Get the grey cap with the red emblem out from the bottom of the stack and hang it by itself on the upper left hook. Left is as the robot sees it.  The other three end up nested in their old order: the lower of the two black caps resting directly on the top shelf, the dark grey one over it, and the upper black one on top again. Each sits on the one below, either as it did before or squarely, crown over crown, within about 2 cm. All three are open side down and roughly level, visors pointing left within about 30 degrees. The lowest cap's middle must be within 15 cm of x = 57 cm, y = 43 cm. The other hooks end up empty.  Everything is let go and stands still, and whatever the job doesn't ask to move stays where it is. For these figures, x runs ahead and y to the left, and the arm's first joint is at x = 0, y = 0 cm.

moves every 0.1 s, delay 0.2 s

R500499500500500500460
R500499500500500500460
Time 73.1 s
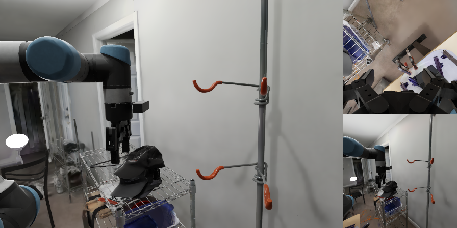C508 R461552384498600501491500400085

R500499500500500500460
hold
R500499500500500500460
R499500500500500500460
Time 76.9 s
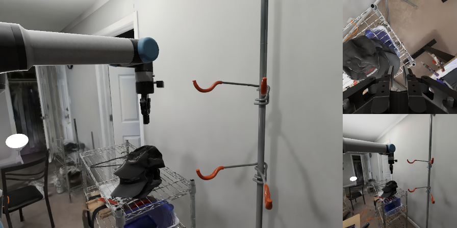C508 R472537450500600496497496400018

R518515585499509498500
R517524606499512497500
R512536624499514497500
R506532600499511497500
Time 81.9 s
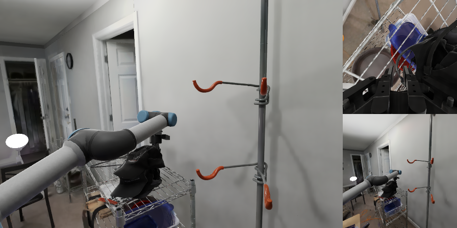C508 R473614522496593464473464411018

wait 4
R500502499
R500504498500501499500
R500506497
R501505497
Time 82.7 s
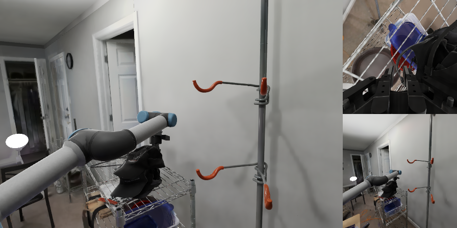C508 R473615522496593464473464411018

R501504497501502499500
R501503498
R502502498
R502501498
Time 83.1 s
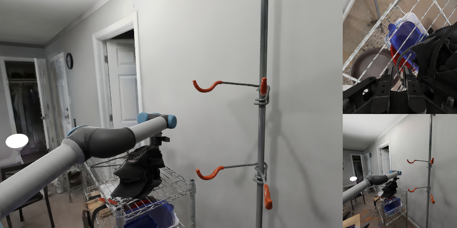C508 R472617521496593463472464411018

R502501498500502499500
R503500498
R503500498
R503499498
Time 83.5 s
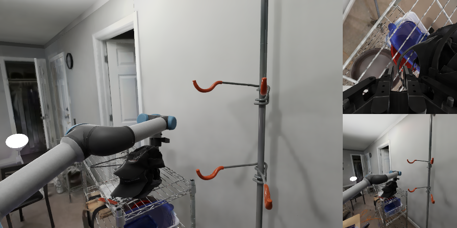C508 R472619521496593464471464411018

R503500497
R503500497
R503500497
R503500498501501499500
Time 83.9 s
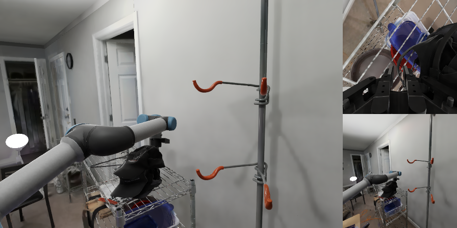C508 R472619521496593463470464412018

R503500498
R504500498
R504500497501502499500
R503500497
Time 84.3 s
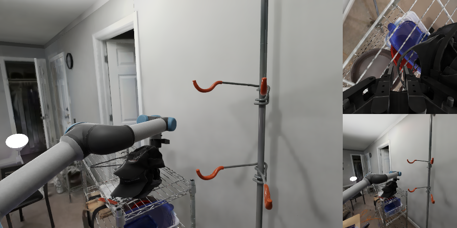C508 R472620520496593464470464412018

R503500497
R503500497
R503500497
R503500497
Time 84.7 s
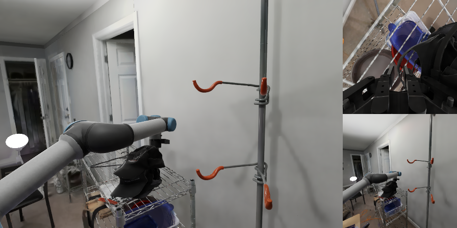C508 R472620520497594465468466412018

R503500497
R503500497
R503500497
R503500497
R503500497
R503500497
R503500497
R503500497
R503500497
R503499497
R503499497
R503499497
R503499497
R503499497499500500482
R503499497499500500482
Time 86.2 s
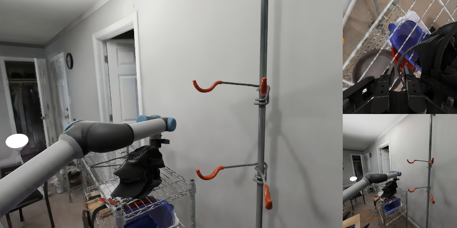C508 R472620521497594465468466412018

R503499497499500500482
R504499498
R503499499500501500492
R503500499500501500493
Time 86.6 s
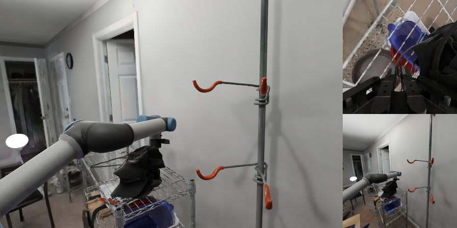C508 R472620520497593464468465412008

R502500500500500500493
hold
hold
hold
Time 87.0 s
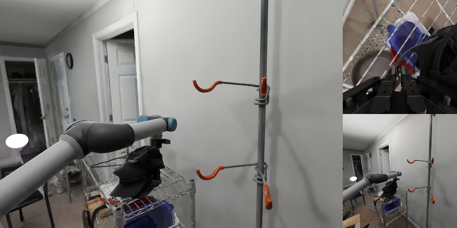C508 R473620520497593464468465412008

hold
R499495500
R499491500
R498485499
R498480497499500501493
R497476496
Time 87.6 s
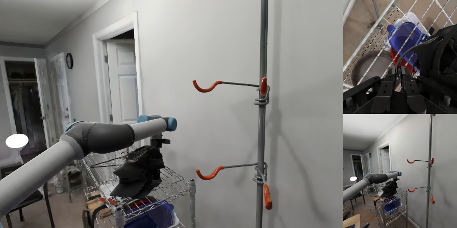C508 R473620520497593464468465412008

R498479497
R498477496
R498476496
R498474495499500500493
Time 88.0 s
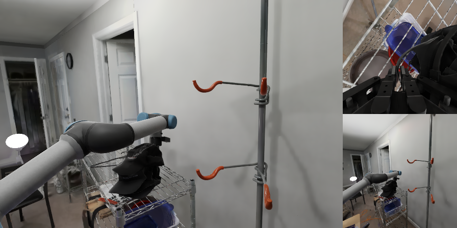C508 R473616519496593463468463412008

R498476495
R497475495
R497474495
R497472494499500500493
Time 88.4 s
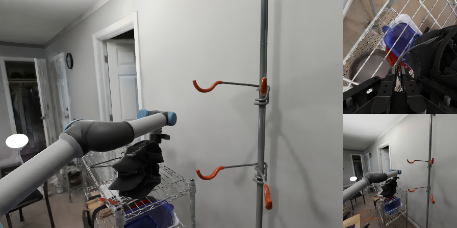C508 R472612518496592462468463413008

R497475495
R497474495
R497473495499500500493
R497472494
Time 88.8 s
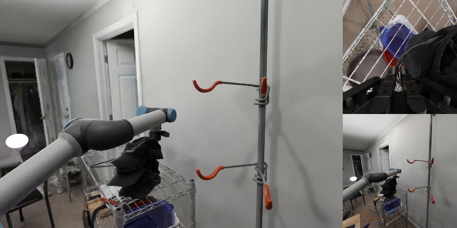C508 R472607516495592461469462413008

R497474495499500500493
R498480496
R498485498
R499490499
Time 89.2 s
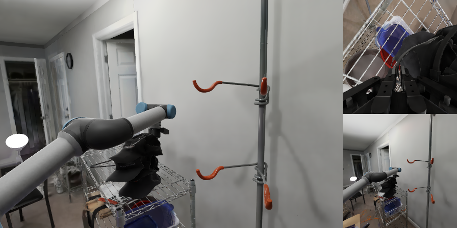C508 R471602515495591460469460414008

R499493500
R499495500
R499496500
R499496500
